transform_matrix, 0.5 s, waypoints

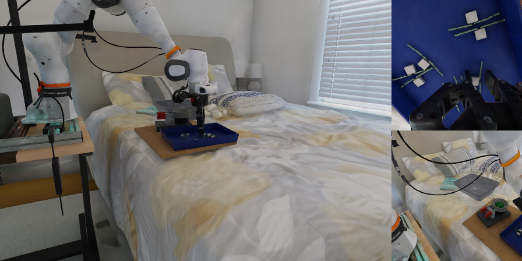R 584 -298 55, 7 -1 -100, 45 90 3, 29. Camera 164 -1309 344, 35 90 -25, 93 -36 0
matrix: -0.893 0.445 0.070 0.584 0.446 0.895 -0.005 -0.298 -0.065 0.026 -0.998 0.055; gripper: 0.029

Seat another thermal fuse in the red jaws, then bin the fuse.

matrix: -0.893 0.444 0.072 0.592 0.445 0.895 -0.007 -0.301 -0.067 0.026 -0.997 0.051; gripper: 0.028
